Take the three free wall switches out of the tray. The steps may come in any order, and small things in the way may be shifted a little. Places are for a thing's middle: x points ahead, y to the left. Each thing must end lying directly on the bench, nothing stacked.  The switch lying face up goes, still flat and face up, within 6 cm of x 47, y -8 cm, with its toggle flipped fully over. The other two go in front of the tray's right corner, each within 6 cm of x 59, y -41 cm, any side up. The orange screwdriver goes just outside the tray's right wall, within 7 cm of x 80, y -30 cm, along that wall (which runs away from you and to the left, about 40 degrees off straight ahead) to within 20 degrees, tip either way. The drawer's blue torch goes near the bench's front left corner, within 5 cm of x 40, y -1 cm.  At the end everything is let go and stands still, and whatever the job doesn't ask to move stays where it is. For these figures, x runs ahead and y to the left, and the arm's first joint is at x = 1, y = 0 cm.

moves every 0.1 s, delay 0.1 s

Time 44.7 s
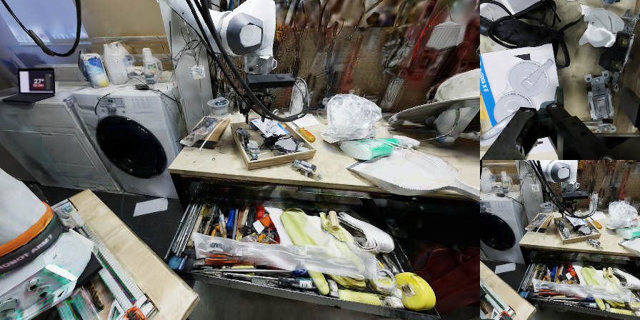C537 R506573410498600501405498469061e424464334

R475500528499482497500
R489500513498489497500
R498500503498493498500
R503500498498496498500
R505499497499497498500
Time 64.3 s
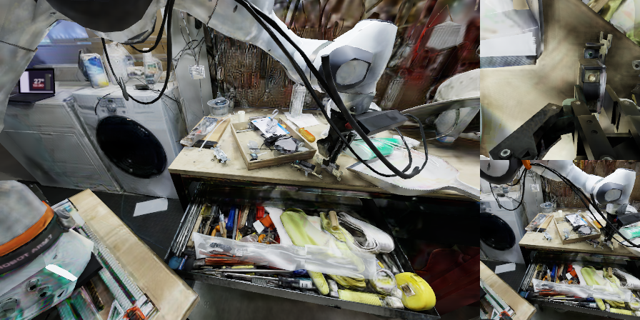C537 R566588360500600500409500458025e455490325

R499501500500500500514
R499500500500500500512
R499500500500500500512
R499499500499500501506
R499486499
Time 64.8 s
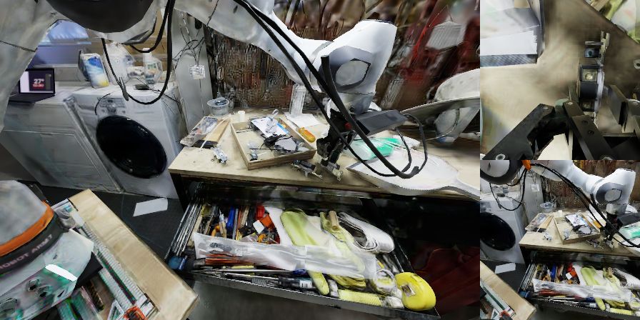C537 R566588360500600501409501458037e455489325

R499474499
R486461492499502501500
R473451484499503501500
R447461468500506502500
R423476455500510503500
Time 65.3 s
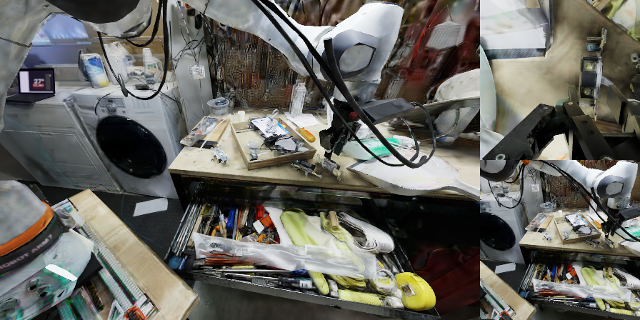C537 R566578360502600502409503458037e451483323

R405492446500513503500
R393502443501515503500
R386508445501517503500
R383512448502519502500
R388518458503519501500
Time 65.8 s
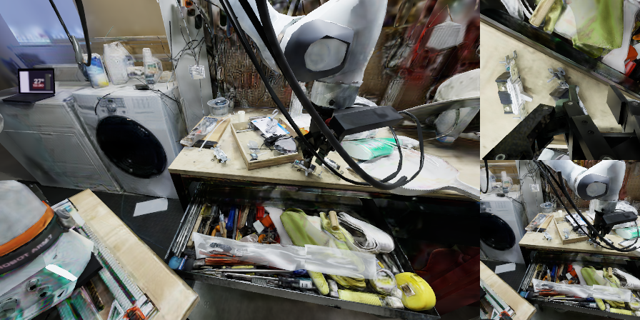C537 R537581340500600503403501475037e434463315

R393523466503519501500
R401531477503518501500
R408537485503517501500
R415542491503515500500
R420545495502514500500
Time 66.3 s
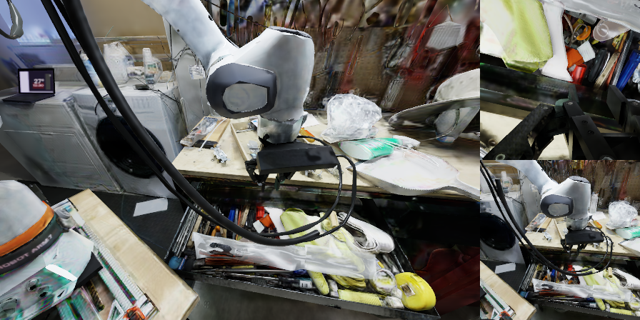C537 R508596334500600507400500494037e423454311

R424544497502513500500
R428542498502512501500
R440534497501509501500
R452528496500506500500
R468516495
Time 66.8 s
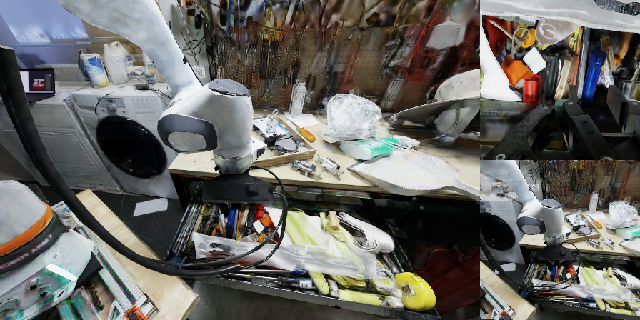C537 R489611334501600509400500507037e422454313

R479507495
R487501495
R490498495
R490498496
R490498496
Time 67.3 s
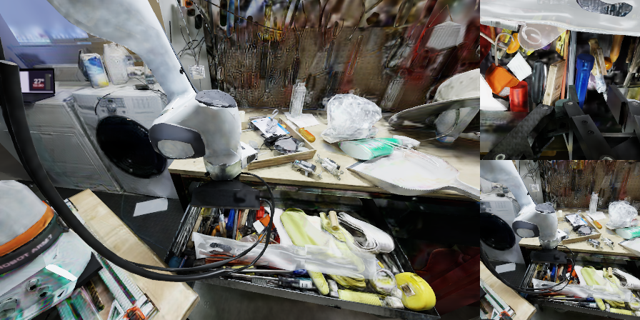C537 R487612334501600508400500507037e423455314

R490498496
R492497498
R495496499
R497495501
R499496501
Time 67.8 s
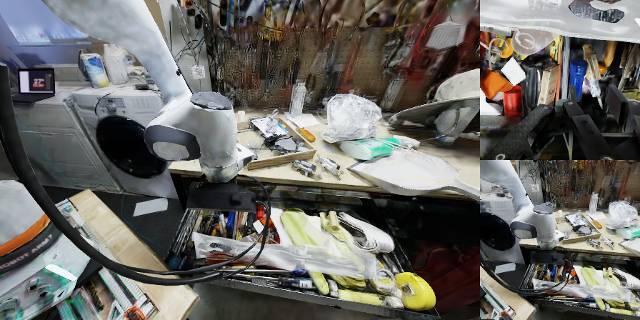C537 R484612333501600508400500507037e422454313

R500497501
hold
hold
hold
hold
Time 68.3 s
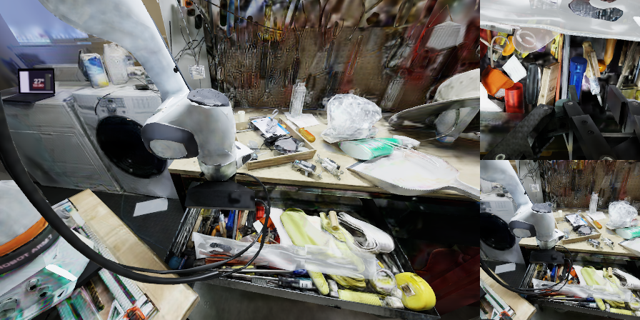C537 R484611333501600509400500507036e422455314

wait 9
R502511502
R503521503
R505534505499500500500
R508544506498500500500
R510548504
R511549503
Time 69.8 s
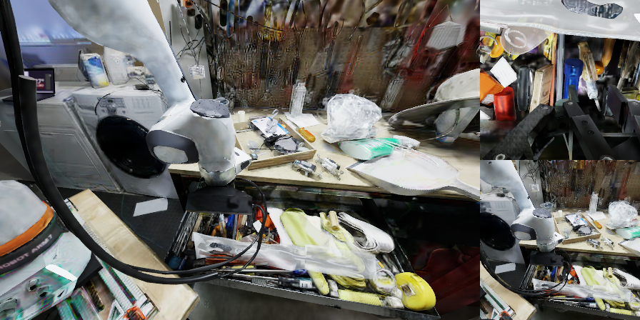C537 R483620335499600508400499507036e428458317

R511542502
R511535502
R510525502
R510518502
R500500500500500500500
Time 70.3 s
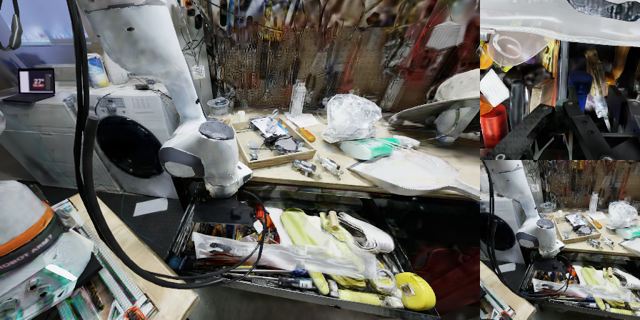C537 R484629335499600506400498507037e437465320

hold
hold
hold
R501499499
R503499499501500499500
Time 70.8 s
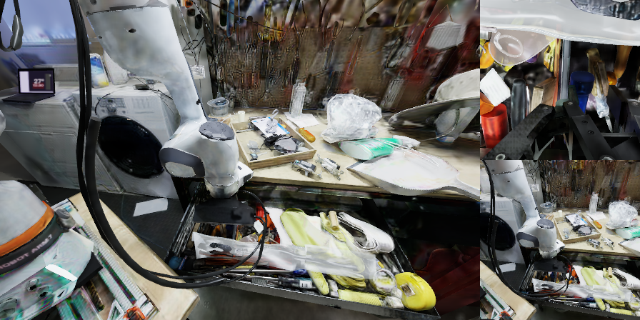C537 R484629335499600506400499507037e437465320

R504499499
R506500499
R506503500
R506505500
R505508501
R505511502
R505512502
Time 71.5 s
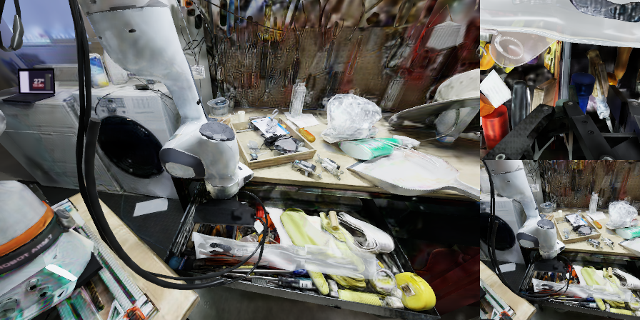C537 R484629335499600507400499507037e438466320

R505514502
R504513501
R505511501
R506508501
R507505502
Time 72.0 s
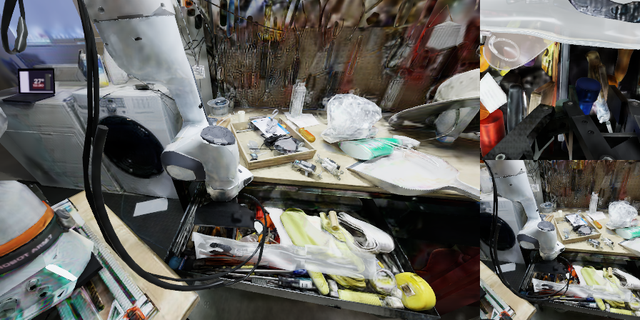C537 R483632335498600507400498507037e440467320

R507504502
R507503502
R506504501
R505503500
R503502500
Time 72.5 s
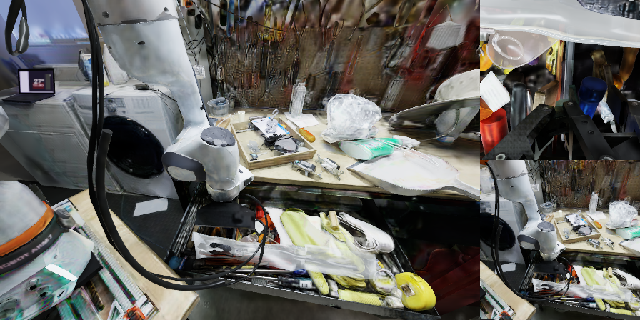C537 R485633335500600507400499507037e441468319

hold
hold
hold
hold
hold
R499499500500500500464
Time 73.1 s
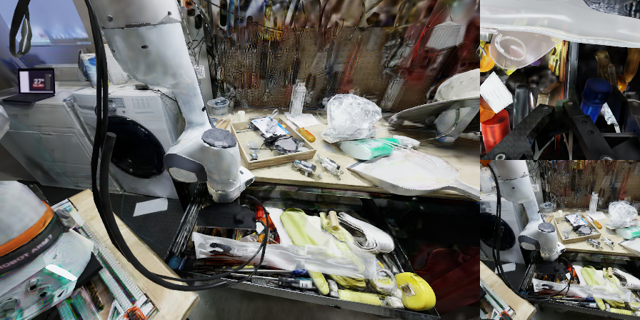C537 R486633335500600507400499507035e441469319

R499499500500500500464
R499499500500500500466
R499499499500500500475
R498490497500500500475
R498481494500500500475
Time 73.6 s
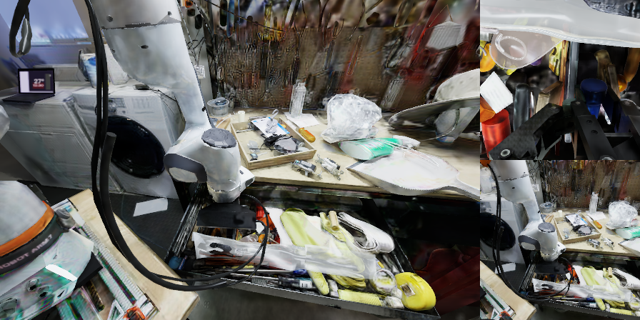C537 R486633335500600507400500507025e440467318

R496468482
R493455470
R487440467500503501490
R483428469500506500490
R477413482501517499490
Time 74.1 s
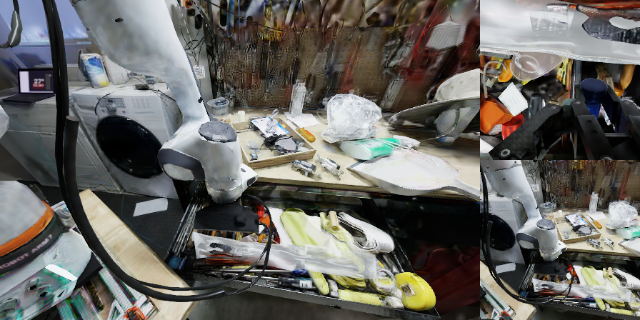C537 R488622326502600507401501510025e430460314

R469403495503527499490
R462400507504537498490
R457400513505543497490e365469435
R452415519505548496490e370483446
R450428522504550496490e377496459
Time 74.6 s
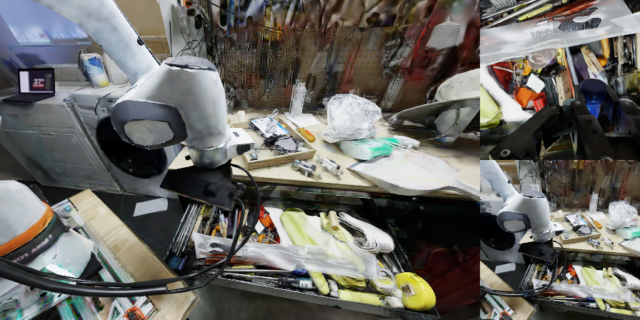C537 R481588330509599509416502554025e397447300

R447449527503551495490
R447466531502550495490
R445482538501550495490
R444491544501551496490
R442496551502550496490
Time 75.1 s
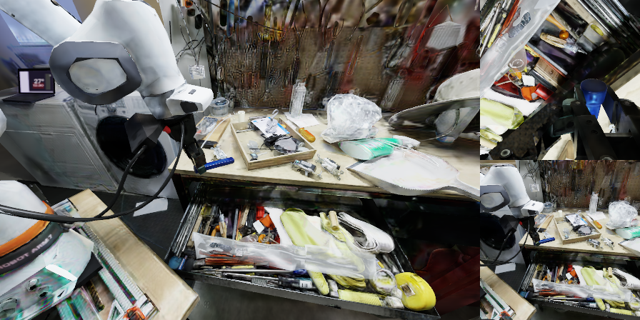C537 R462578348519598505463502593025e369448296

R441497557502550496490
R445500554502545496490
R451501551502540496490
R464513539501528498490
R475526528500518499490
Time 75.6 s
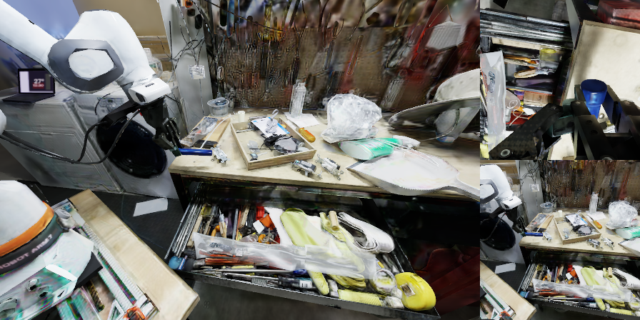C537 R444579368525597499506500600025e360451301

R488533515499511501490
R495536509500507502490
R500529506500504503490
R502522504500503503490
R502513504500502502490
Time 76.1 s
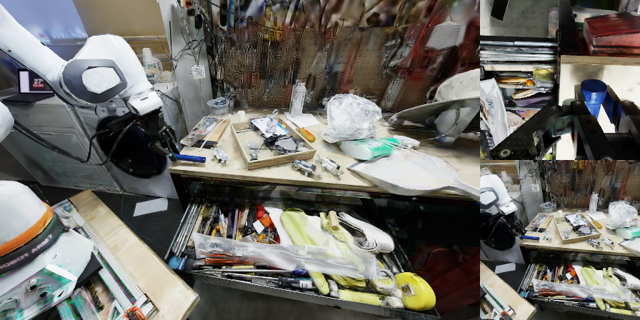C537 R441590370524597497513500599025e365450309

R501506504
R501502504
R501501503
R501501502
R501500502
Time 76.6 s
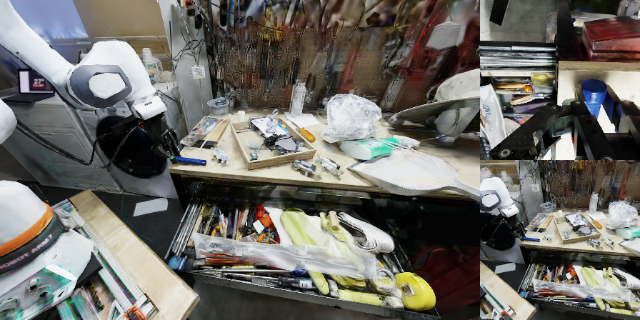C537 R441591371523597497514499599025e369449311

R501500502
hold
hold
hold
R500500499499501500540
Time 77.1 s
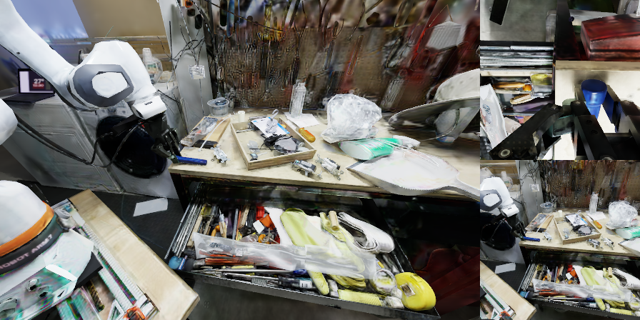C537 R441592371524597497515500599025e370449311

R500500499499500500540
R499499499499500500540
R499498498499500500540
R496486498499500500540
R493475499500500500537
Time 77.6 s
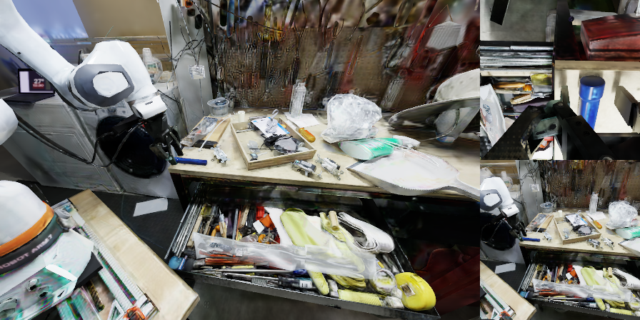C537 R441591371523597496515501599064e368449309

R503458500502497501528
R512446500504493502519
R535453499511482507510
R551466499516472512500
R561482497520465517500
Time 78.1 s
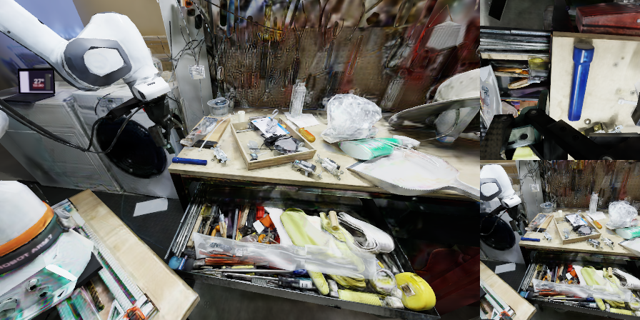C537 R449576372520598504504495600088e368449302

R566493498522461520500e586486498
R567500502522461520500e596490510
R569502506521461520500e600496519
R563503509518468516500e588501523
R555504511515476512500e575505524
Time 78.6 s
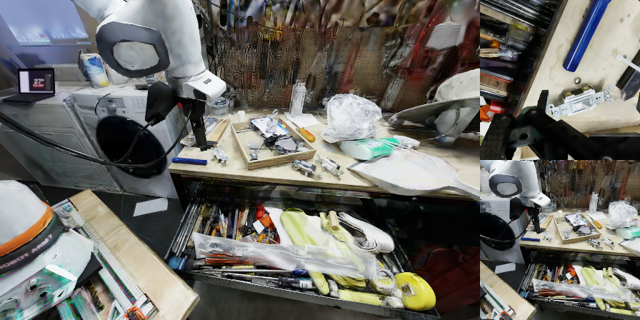C537 R471572368493596527468472591088e387446300

R534506513510485507500
R515506514506491504500
R502504513504495502500
R497500511504497502500
R496499509504498501500
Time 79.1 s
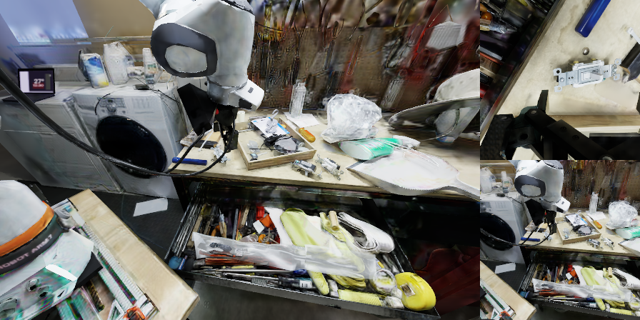C537 R481573369484594531460465585088e402447305

R496499508504498501500
R497500506503499501500
R498500504
hold
hold
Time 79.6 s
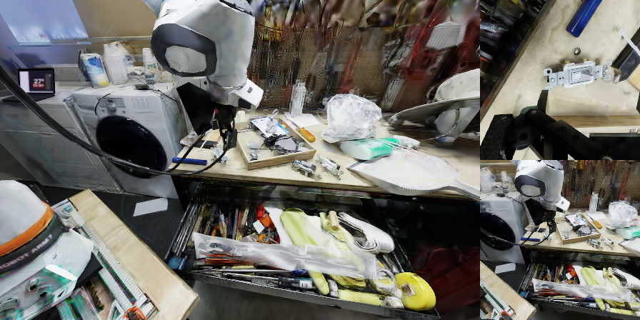C537 R480573371483593534459462583088e402447305

hold
hold
hold
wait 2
R500511502500497500500
R501521504500495500500
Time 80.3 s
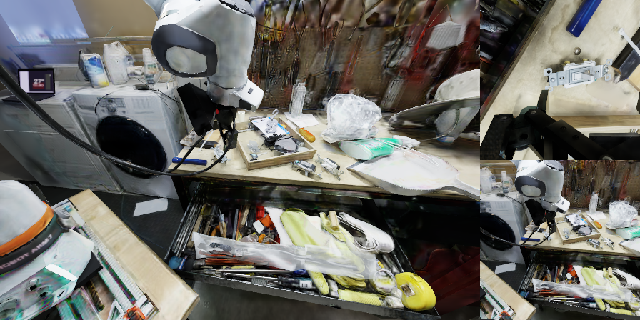C537 R480574371482592534458462582088e404448306

R501533504500496500500
R504541503
R505539502
R505534501
R505524502
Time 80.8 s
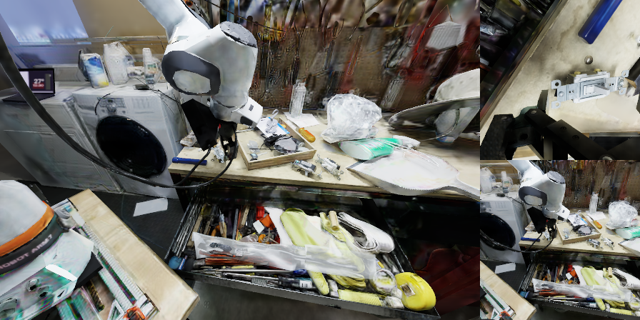C537 R479586372479592533456461581088e410450310

R505517502
R505509502
R504504502
R503501502500500497500
R503500501500500497500
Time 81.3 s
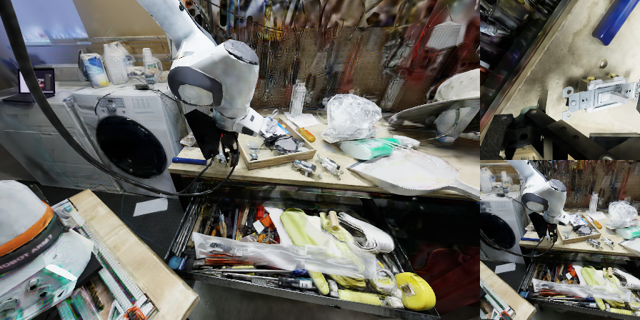C537 R480589372480592533456461581088e414451312

hold
hold
hold
R498501498
R498501498
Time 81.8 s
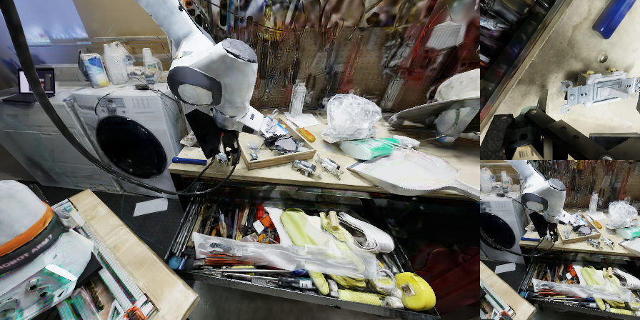C537 R481589373482593533455462581088e414451312

R498501497
R498501498
R499500498
hold
hold
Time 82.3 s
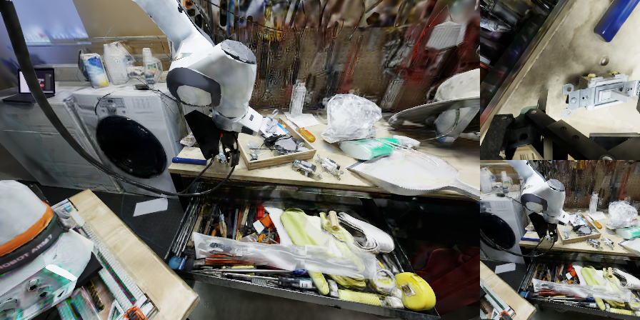C537 R480590372481593533455462581088e414451312

hold
R500499499500500500467
R500499500500500500467
R500498500500500500470
R500498500500500500480
R500498500500500500489
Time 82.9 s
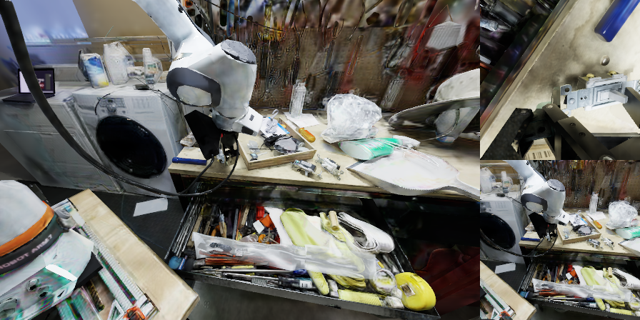C537 R480590372482593533455462581056e414451312

hold
hold
hold
hold
hold
R499499500500500500532
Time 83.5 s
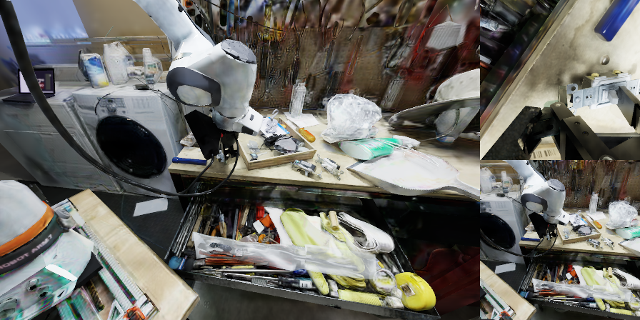C537 R480590372482593533455462581055e413451312

R499499500500500500532
R499498499500500500530
R499498499500500500521
R501486494499500500512
R504475490
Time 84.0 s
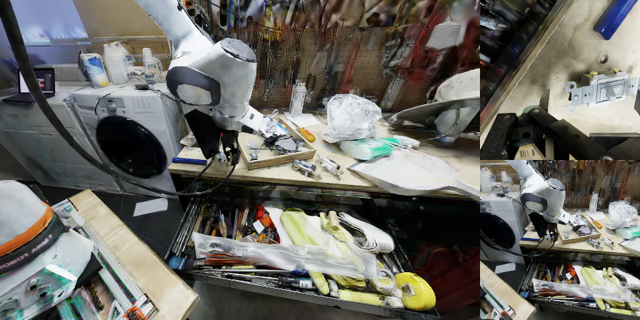C537 R481588372482593534455462581088e411450310

R507456482
R510441475
R510442475
R509448479
R505468486
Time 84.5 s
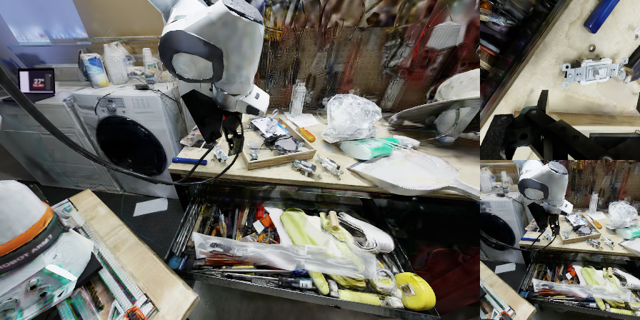C537 R484571366483592534454462580088e404447305

R503485492498501502500
R502497495497501502500
R503503495497501503500
R503503495497501502500
R504503495497501502500
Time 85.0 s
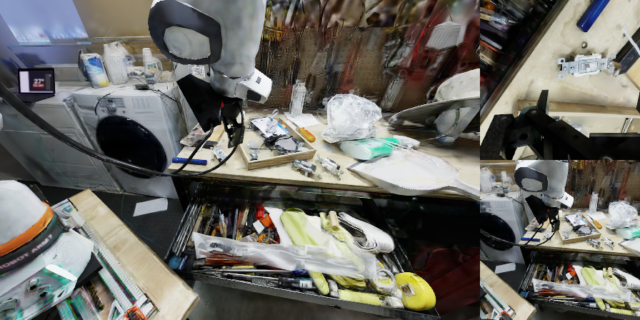C537 R484567365483592534454462580088e400446303

R504503497497501502500
R504502500
R504502502
R503501503
R502501502
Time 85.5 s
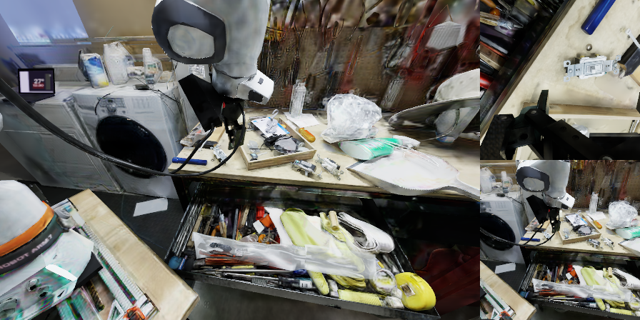C537 R485567364482593532456463582088e401447303

hold
hold
hold
hold
hold
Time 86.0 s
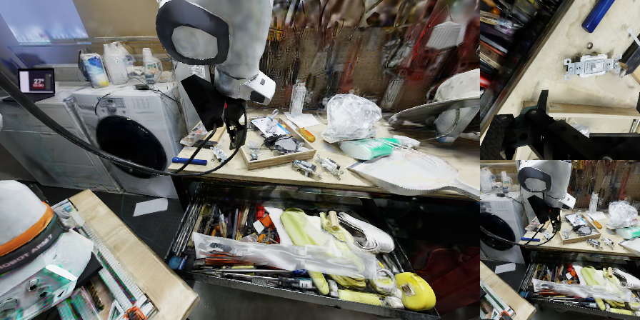C537 R485568364481593532456463581088e402447303

hold
hold
hold
hold
hold
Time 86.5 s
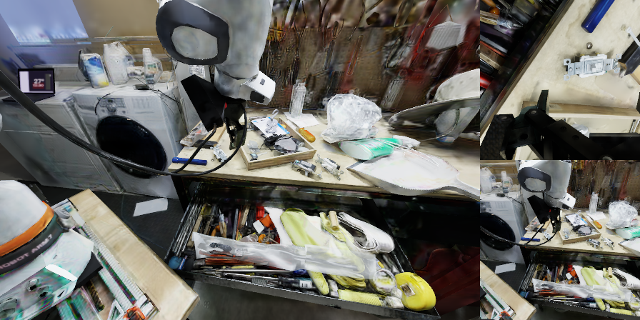C537 R485568364481593532456463581088e402447303

hold
hold
hold
hold
hold
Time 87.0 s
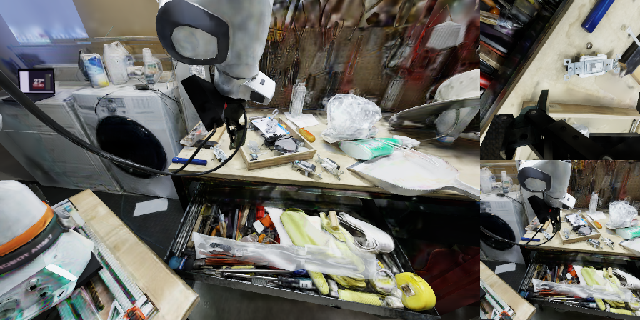C537 R485568364481593532456463581088e402447303

hold
hold
hold
hold
hold
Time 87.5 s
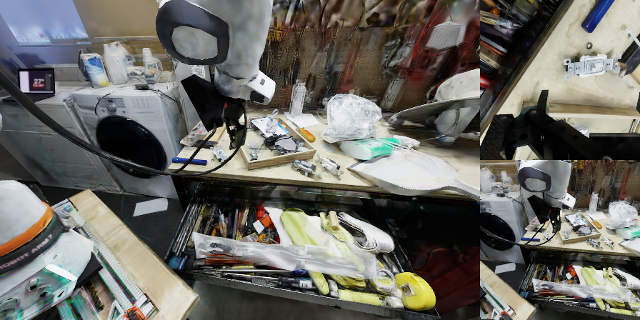C537 R485568364481593532456463581088e402447303

done
